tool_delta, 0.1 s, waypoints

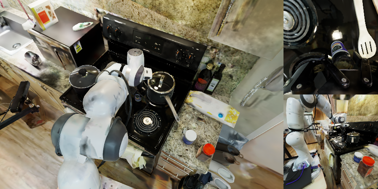R -32 863 603, 0 100 0, -74 0 68, 67. Camera 990, 0 82 57, 100 1 0

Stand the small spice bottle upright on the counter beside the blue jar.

R499501501500500500468
